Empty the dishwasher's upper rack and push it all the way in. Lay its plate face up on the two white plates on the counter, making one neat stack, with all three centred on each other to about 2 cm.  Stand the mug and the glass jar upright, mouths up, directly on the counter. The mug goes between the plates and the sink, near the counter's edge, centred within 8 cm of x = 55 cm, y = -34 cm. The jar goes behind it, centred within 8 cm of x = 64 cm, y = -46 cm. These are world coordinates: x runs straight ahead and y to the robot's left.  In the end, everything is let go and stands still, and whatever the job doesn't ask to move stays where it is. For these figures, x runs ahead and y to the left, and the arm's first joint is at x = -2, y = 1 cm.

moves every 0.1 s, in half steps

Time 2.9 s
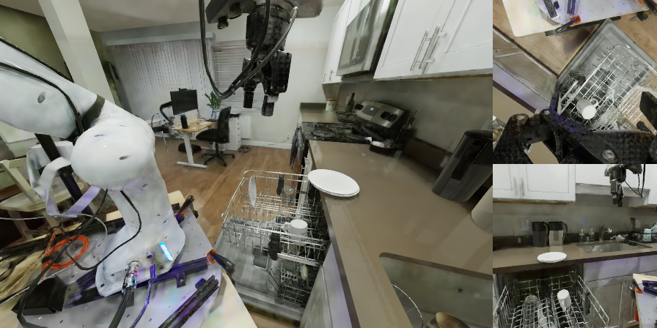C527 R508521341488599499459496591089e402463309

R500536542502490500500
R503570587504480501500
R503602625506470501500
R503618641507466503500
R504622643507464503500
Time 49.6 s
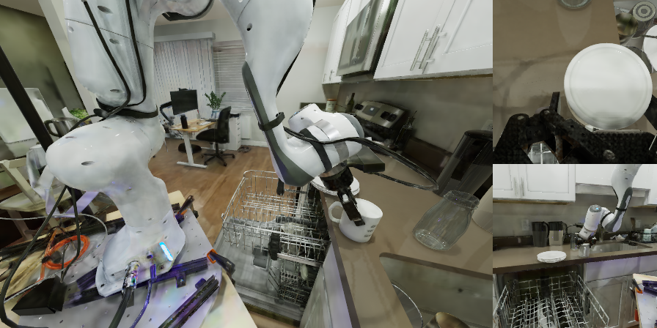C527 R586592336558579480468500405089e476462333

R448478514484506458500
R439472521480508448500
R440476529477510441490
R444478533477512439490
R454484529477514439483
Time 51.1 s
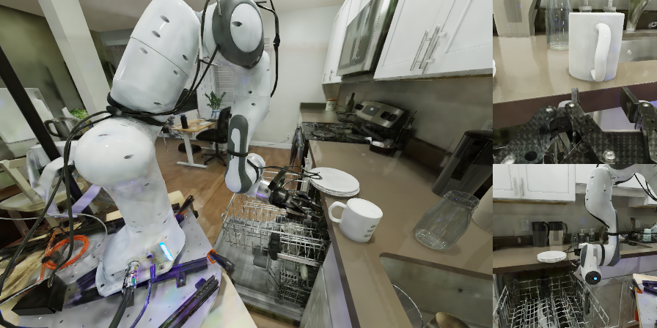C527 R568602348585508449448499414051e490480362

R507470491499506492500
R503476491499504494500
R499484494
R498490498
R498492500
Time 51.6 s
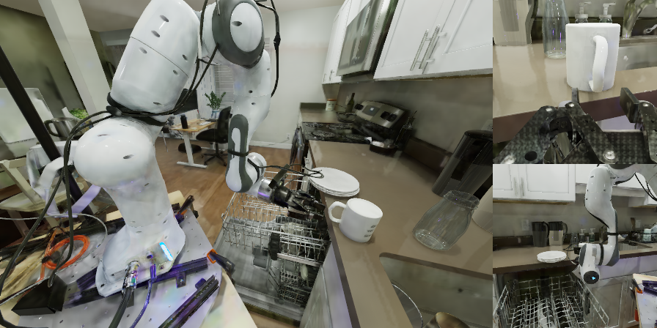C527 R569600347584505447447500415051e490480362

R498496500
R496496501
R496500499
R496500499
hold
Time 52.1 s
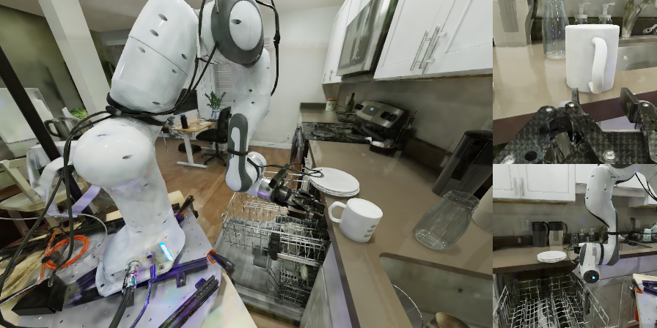C527 R568599347584505447446500416051e489479361

hold
hold
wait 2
R521500491500502500494
R539500478498502498494
R562500466498504498490
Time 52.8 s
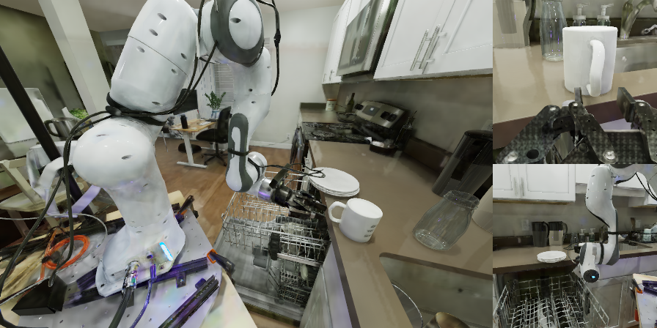C527 R570598345584504446445501416044e490479360

R579502460498504498494
R566510470
R548518483
R526524500
R514528510499496504500
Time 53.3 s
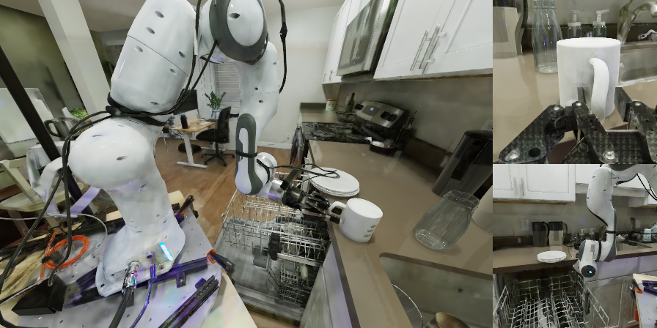C527 R577595339582502443443502418039e491479357

R510528513499496504462
R508526515499496504462
R508524515499496504465
R510522513499496504474
R510522511499496504483
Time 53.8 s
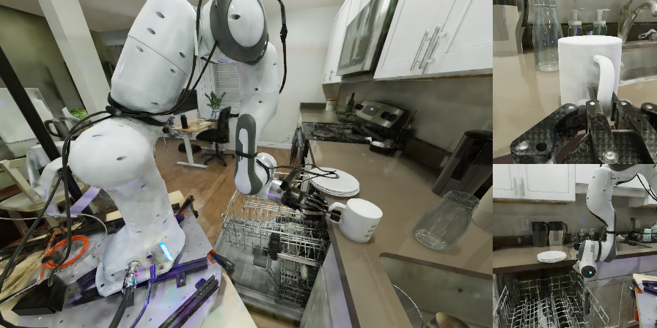C527 R577596340582502443443501418015e491479358

R510520511499496504486
R510520511499496504486
R510520511501496504486
R510518511
R507518509
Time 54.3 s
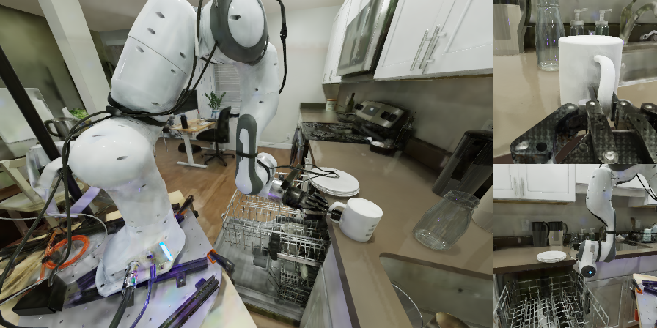C527 R577596340583502444444500417015e491479358

R505486507504498499490
R503454506508500497490
R505440503535500478490
R506424501563500460490
R506418497590500438490
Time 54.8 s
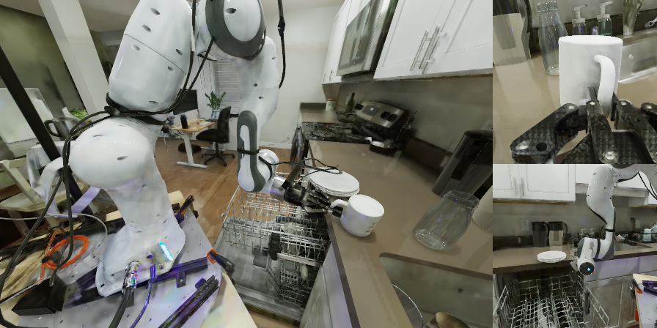C527 R580594343584505445446521419015e490477357

R504414489606502425490
R501416482615504418490
R501418482619504415490
R503422481621504415490
R504424485620502413490
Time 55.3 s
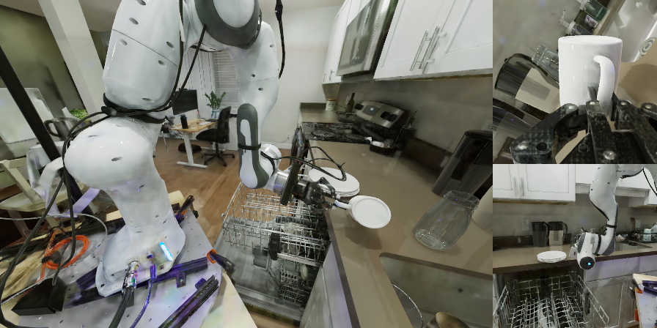C527 R582588343585505447468584457015e487473353

R508428485620502413490
R508432485620502413490
R512436484620502413490
R516438485620502413490
R520442487620502413490e494490485
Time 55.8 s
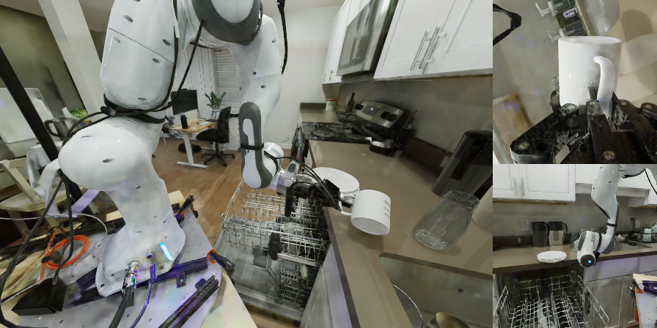C527 R585586343586505450519589542015e488473350

R525448488618504413490e500496488
R527454490618504413490
R529460490618502413490
R526480486598502424490
R520496485578504438490
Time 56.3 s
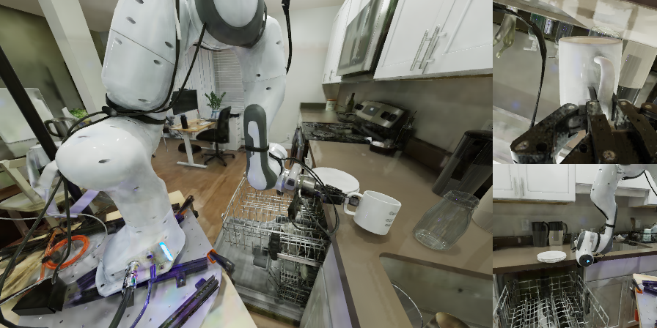C527 R590585344587503451547521586015e490475348

R514510486546504457490
R508520487524504470490e558548455
R506514487509504480490
R506504485502506486490
R504502487500506490490
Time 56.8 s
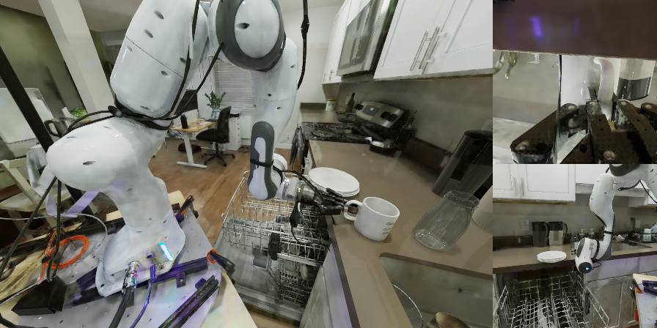C527 R591592343587499451549502587015e499482344

R500504488501504492490e528528459
R498504488501504494490e524522460
R498504486499504496490
R496504486
R494504487
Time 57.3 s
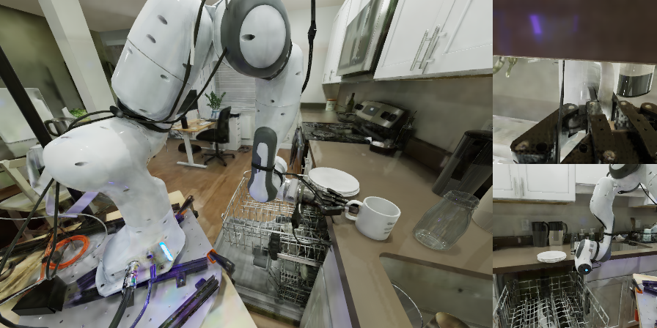C527 R592592343587497451549499587015e501484340

R494504487
R494504487
R494504487
R494504487
R494504489
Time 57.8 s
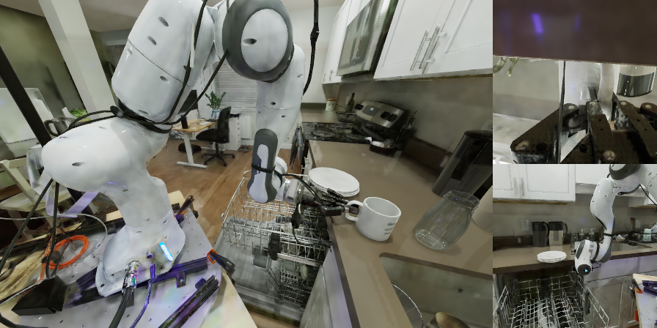C527 R592592343587496450550500587015e502485339

R495504491
R495504495
R495504497
R496504499
R496504499
R496504499
R496504499
R496504499
R496504499
R496504499
R496504499
R496504499
R498502498502500502531
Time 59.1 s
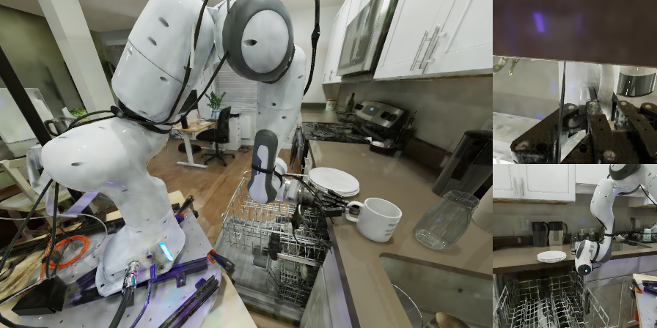C527 R592592342586496450550500586015e502485338

R500502500502500502531
R500500500502500502531e506504475
R505486503500500498522e505504467
R480468525499498494513
R452454546497498492505
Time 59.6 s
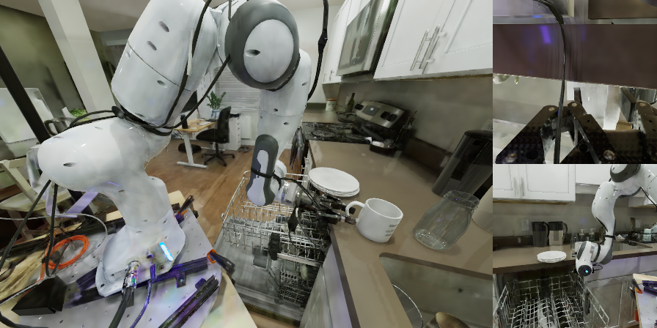C527 R589597341585501448552500585046e504487335

R420452571493496497500
R397452584490496503500e478472515
R378462601485496519500e473466522
R367472607480498531500
R363482610474496540500
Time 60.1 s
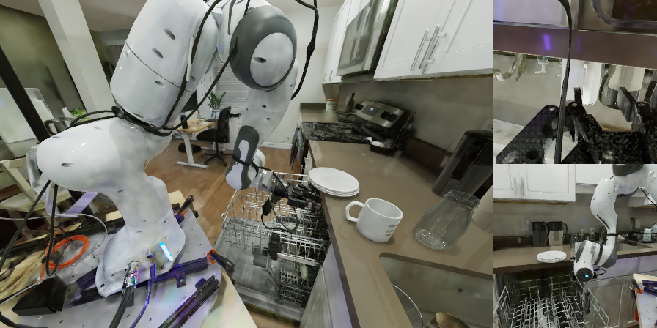C527 R567598358585512448551511585046e502486338

R361486612468492545500
R366494615457484547500
R368504619449476550500
R373520624439464554493
R374532628434456557493e472504597
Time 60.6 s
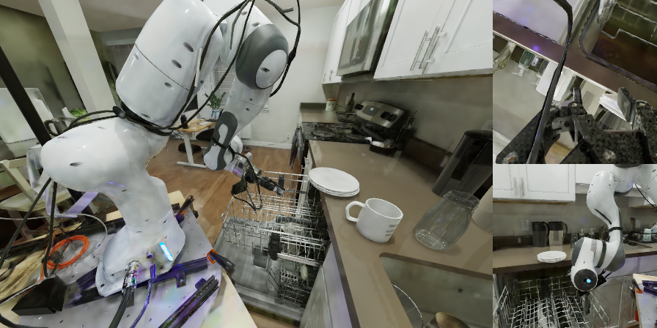C527 R540603381583530453528550582043e500485348

R378542630426450558488e471510602
R380544631422444558492
R383544637420442559490
R385546637420442561495
R389550632418440561492
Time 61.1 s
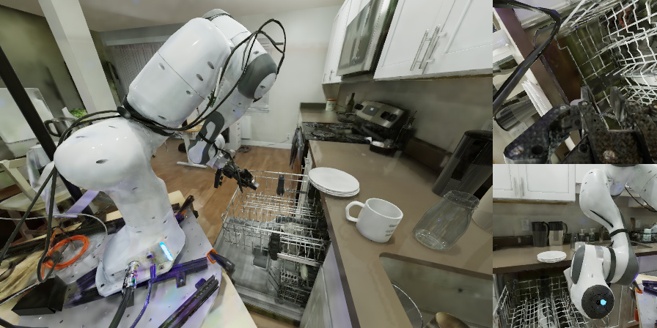C527 R514614405582546466473584547028e497490364

R390554630418438559495e471536587
R397560621415432555490e467538588
R400562616415428553495
R411564609412420550490
R416568602412414548495
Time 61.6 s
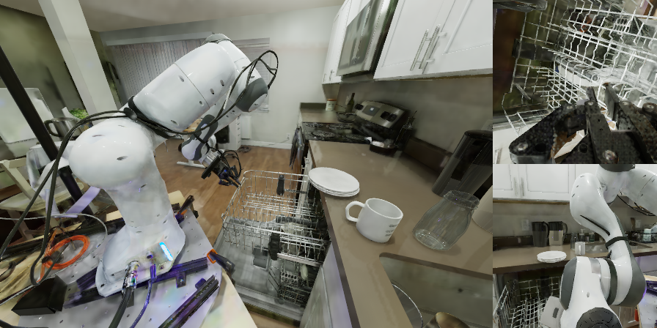C527 R493627426574562475433571479015e495499377

R425572592412408548490
R430574587414402545495e467542560
R438574584418400545491e466540556
R444574585421398542495
R468574572436414532494
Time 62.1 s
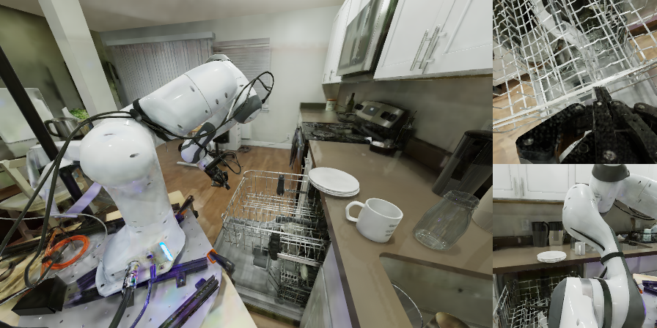C527 R477642438563575481451519415003e493509385

R489578558451432524500
R520586537469456511500
R540592522484474502500
R537566517493486497500
R527536518499490496500e481512521
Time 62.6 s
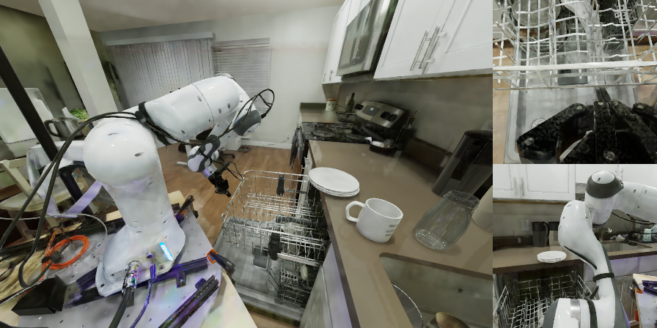C527 R479658440559578480470498405001e493520388

R516508524501492494500e477492520
R512488528503492491500
R512482528505492491500
R512482525503492491500
R515482520503494491500
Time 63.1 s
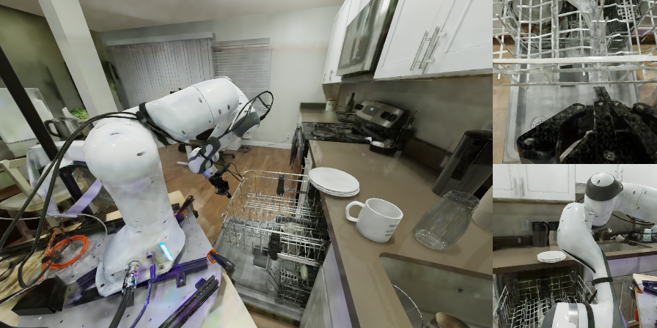C527 R479660442559578481471498404001e492521389

R514484514503496491500
R511486506501498496500
R506492499
R501496494
R499500490
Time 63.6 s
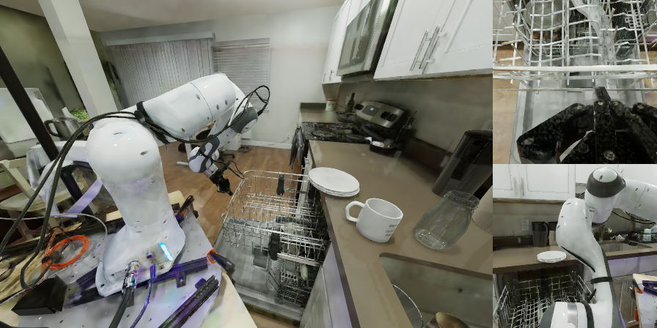C527 R481658445563576483474500403001e490519391

R496502488
R494502489
R495500493
R497500494
hold
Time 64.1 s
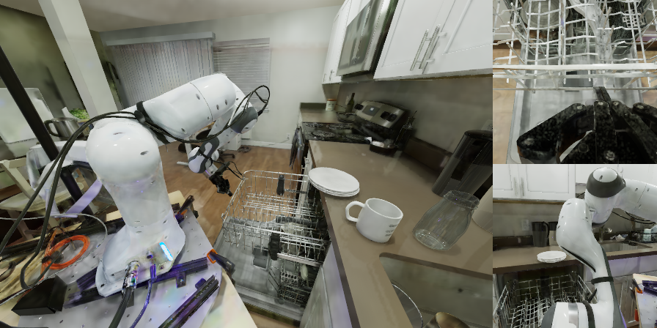C527 R481658444562576483474499404001e490518391

hold
hold
hold
hold
hold
hold
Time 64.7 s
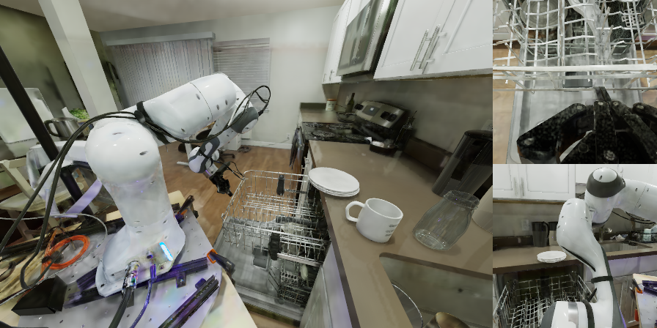C527 R481658443562577482473499404001e490518390

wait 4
R514502498
R527502494
R539504490
R545504489
R549506491
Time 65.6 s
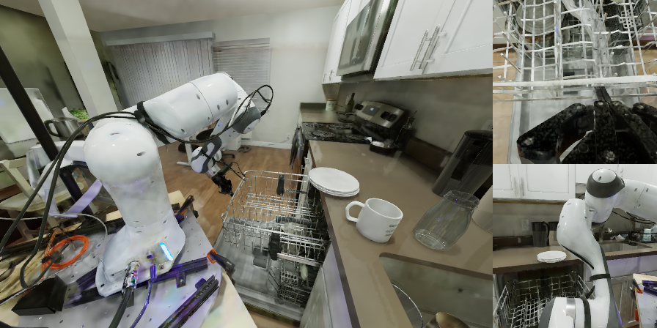C527 R484658442561577481470500404001e492518389

R549506493500492498500
R550506494500492498500
R555506492500492498500
R579508486497492496500
R600508479497494494500
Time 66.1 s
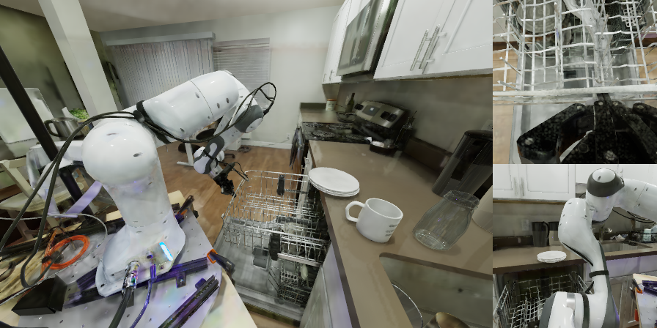C527 R487658441559579483471501404001e494516386

R635508469497494492500
R660506464495494491500
R685506456494494487500e528482459
R699506452493496483500e527484462
R705506451493494481500
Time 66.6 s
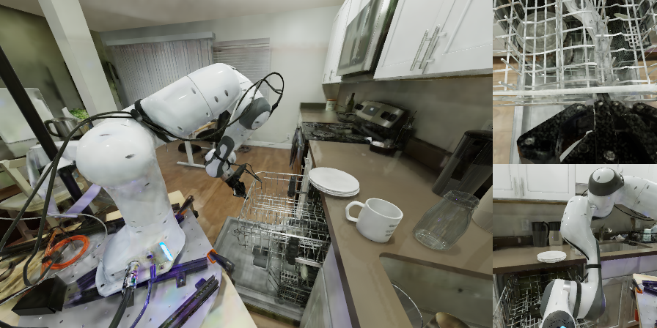C527 R508658435562577483471501404001e499513379

R705506451491496479500
R703508451491496481500
R701508451491496481500
R699508452491496481500e523518476
R699508452489496481500e521524479
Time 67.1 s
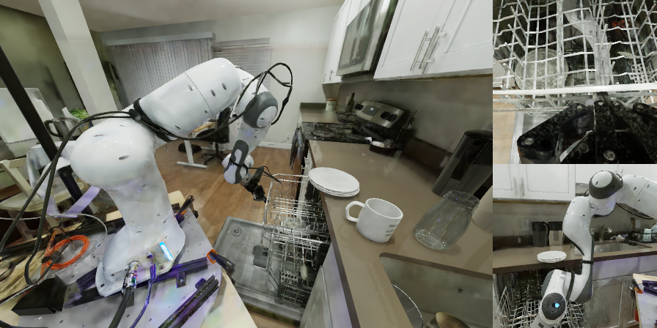C527 R538658427568571481471502404001e503512373

R699508452489494481500
R699508452489494481500
R697510452491496481500
R699510452489496479500
R703510451489496479500
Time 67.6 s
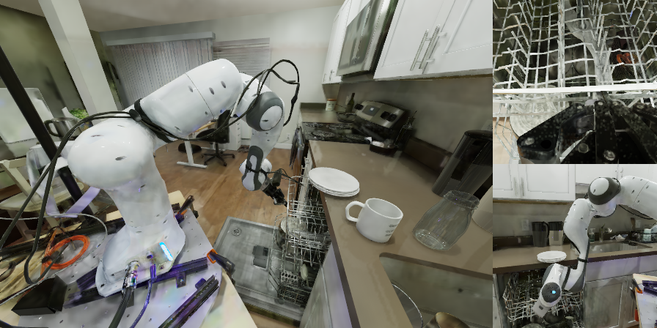C527 R566657419574565480472502404001e506514370

R703510451489498479500
R674512459489498483500e520568487
R645512468490498487500e517562491
R617512474490496489500
R602512478493496491500
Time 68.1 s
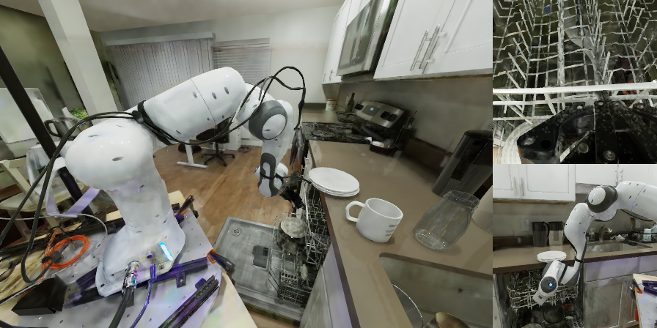C527 R588657413577560478471502404001e509520367

R592512482493496493500
R592512482493496495500
R583512485493494495500
R575514487493494495500
R567514488493496493500
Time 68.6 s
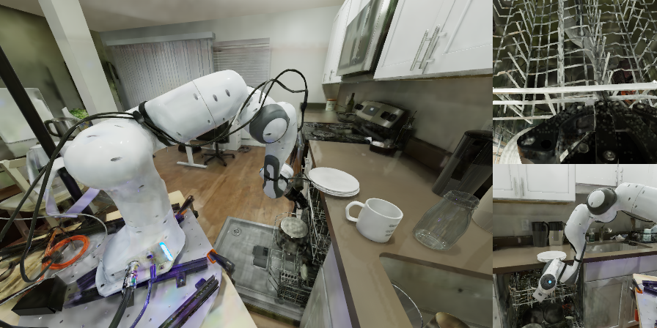C527 R593657412577560478472501404000e510522365

R567514488495496493500
R567514488495496493500
R567514488495496493500
R567514488495496493500
R567514488495496493500
R567514488495496493500
R567514488495496493500
R567512488495496493500
R567514488495496493500
R567514488495496493500
R567514488495496493500
R567512488495496493500
R500500500500500500500
hold
R490500501
R490500501
R492500501
R492500501
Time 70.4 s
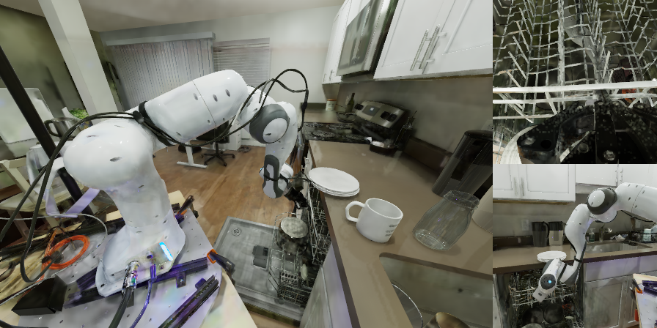C527 R592657412576561479471502404001e510521365

R494500501
R494500499
R461488508
R428476517
R410464522498500498530
R408454522497500496530
R412450519495500495540
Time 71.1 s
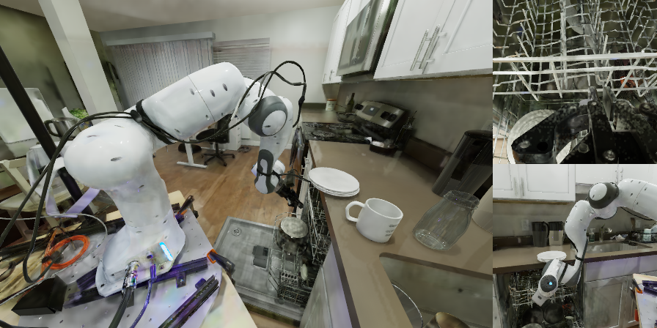C527 R580654416575562480472503404016e508516366

R417450515495500495540
R419450514495500495540
R421450514497500494540
R447462508497500494540
R472472502497500494540
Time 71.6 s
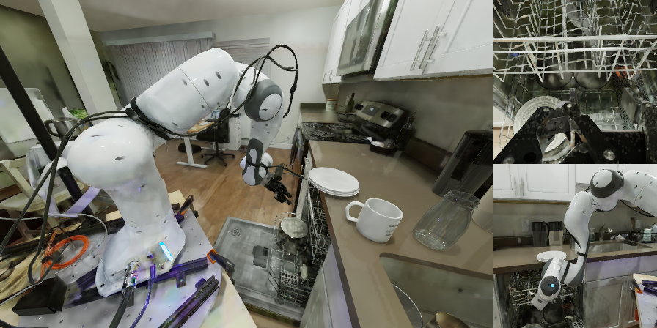C527 R566648420576562480472502404059e504507369

R491484497497502496535
R501490496497502496526
R504494497497502496517
R504496499497502496509
hold
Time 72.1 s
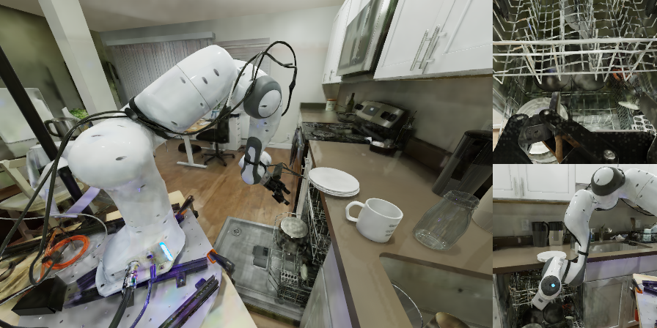C527 R565646419576561478471502404089e503506369

R501498504
R501500506
R503500504
R505500503
R506500501
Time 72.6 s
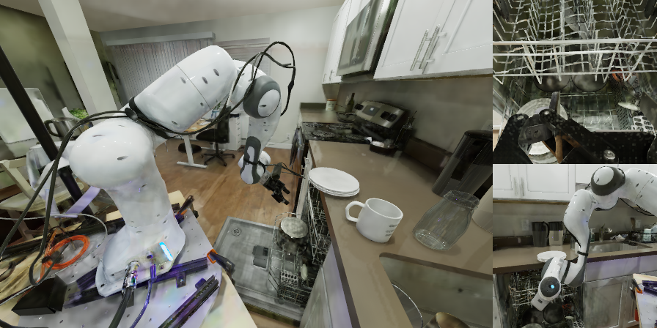C527 R565646419577560478471501404089e503506370

R504502501
hold
hold
hold
hold
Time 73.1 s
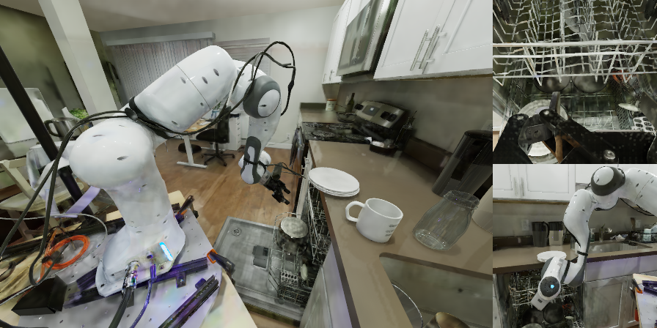C527 R565645419577560478471501404089e503506370

hold
hold
hold
hold
hold
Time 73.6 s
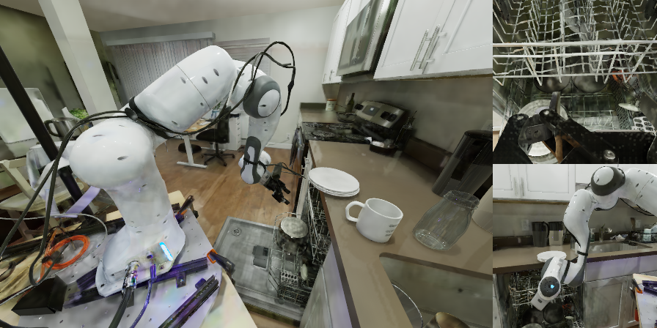C527 R565645419577560478471501404089e503506370

hold
hold
hold
hold
hold
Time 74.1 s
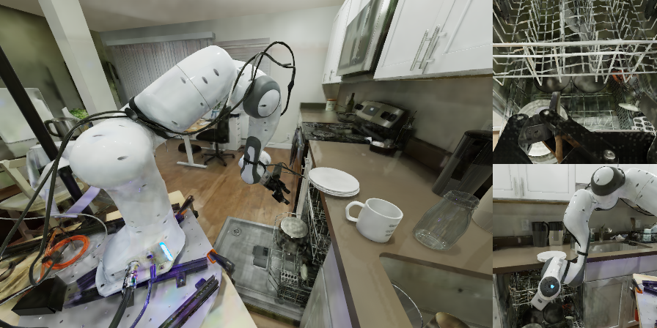C527 R565645419577560478471501404089e503506370

done
